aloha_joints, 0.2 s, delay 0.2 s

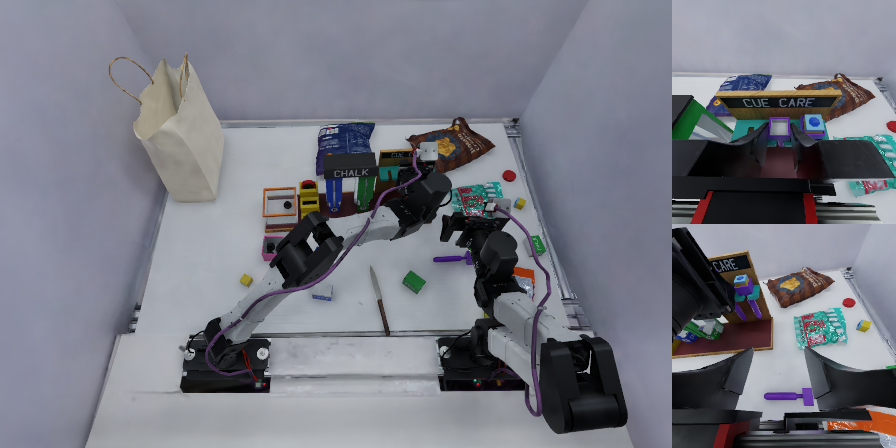R joints 5 53 6 38 3 7, 308 -282 136, 99 3 -16, 2 -99 -12, 80. L joints -59 143 115 13 -60 -13, 451 -155 158, 99 4 -13, 4 -100 1, 31. Camera -171 40 954, 49 0 -87, -1 -100 0
[-1.023, 2.488, 2.004, 0.223, -1.051, -0.234, 0.38, 0.081, 0.917, 0.107, 0.664, 0.049, 0.129, 1.00]

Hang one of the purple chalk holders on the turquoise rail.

[-1.024, 2.486, 2.016, 0.207, -1.052, -0.233, 0.21, 0.081, 0.917, 0.107, 0.664, 0.049, 0.129, 1.00]
